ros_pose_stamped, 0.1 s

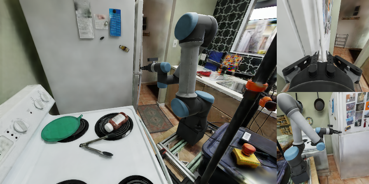R 555 59 270, 97 -3 -26, -3 -100 0, 27. Camera -249 696 539, 71 -53 -46, -57 -82 5
pose: {position: {x: 0.5552, y: 0.0590, z: 0.2696}, orientation: {x: 0.793, y: -0.014, z: 0.608, w: 0.009}}
gripper: {position: 0.0270}

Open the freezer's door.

pose: {position: {x: 0.5677, y: 0.0591, z: 0.2716}, orientation: {x: 0.793, y: -0.014, z: 0.609, w: 0.009}}
gripper: {position: 0.0170}
